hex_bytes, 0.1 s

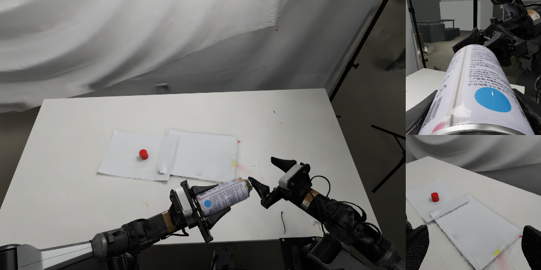R 168 648 290, -62 34 71, 75 2 66, 87. L 40 650 211, 91 4 42, 42 -1 -91, 61. Camera 943, -1 84 54, 100 1 0

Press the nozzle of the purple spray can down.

8017FA80080080080010C8007FD802800800800CCB
